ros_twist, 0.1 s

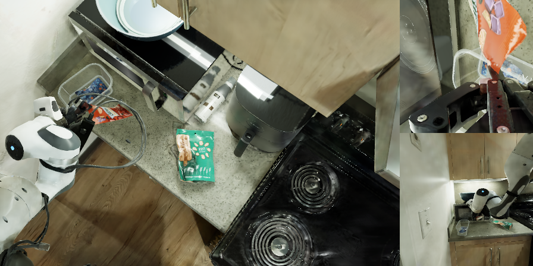R 706 31 172, 59 -26 -76, -63 45 -64, 1. Camera 336 -369 1373, 25 1 -97, 7 -100 0

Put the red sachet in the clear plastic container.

twist: {linear: {x: 0.085, y: 0.114, z: 0.020}, angular: {x: 0.06, y: -0.01, z: 0.33}}
gripper: {position: 0.000}
